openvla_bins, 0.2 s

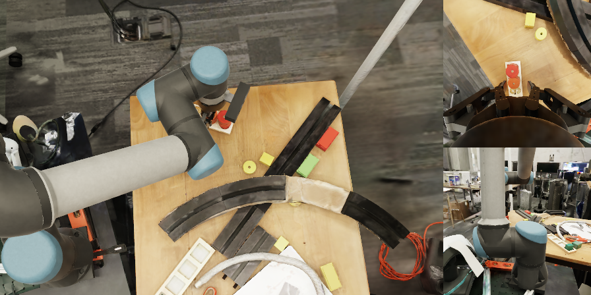R -25 -91 1141, -1 25 97, -39 89 -24, 50. Camera 1181, 0 -25 -97

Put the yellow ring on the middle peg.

129 129 125 128 128 131 151
